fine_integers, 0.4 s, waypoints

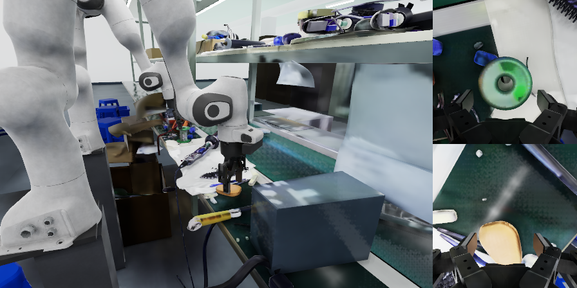R 456 -342 33, 2 -4 -100, -83 -56 0, 75. L 443 235 84, 18 -2 -98, -20 -98 -2, 85. Camera 147 -904 399, 38 86 -34, 91 -41 0
45577,-34197,3305,27599,-14553,552,7530,44253,23463,8416,-31104,3222,-2889,8472

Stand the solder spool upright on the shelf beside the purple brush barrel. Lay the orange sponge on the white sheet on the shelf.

46576,-34467,1540,27609,-14587,664,7519,45612,22945,6818,-31315,2923,-3092,8500
